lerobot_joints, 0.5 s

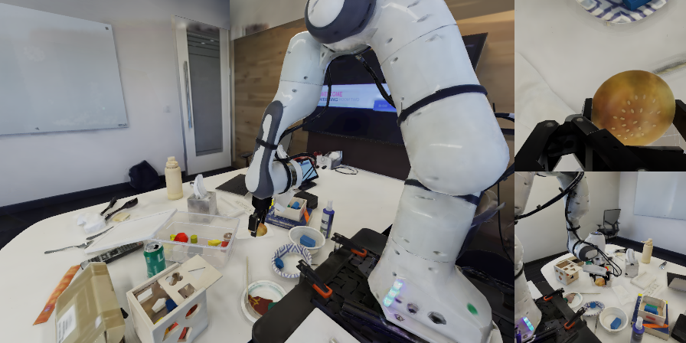R joints 4 30 0 -145 12 180 -32, 458 23 134, 9 1 -100, -39 92 -3, 75. Camera -20 493 610, 68 -65 -34, -68 -73 3
{"j1.pos": 4.3, "j2.pos": 29.5, "j3.pos": 0.4, "j4.pos": -144.9, "j5.pos": 12.4, "j6.pos": 180.3, "j7.pos": -32.4, "grip.pos": 85}

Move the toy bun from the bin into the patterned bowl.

{"j1.pos": -11.8, "j2.pos": 27.9, "j3.pos": 10.7, "j4.pos": -157.2, "j5.pos": 23.6, "j6.pos": 194.1, "j7.pos": -15.7, "grip.pos": 40}
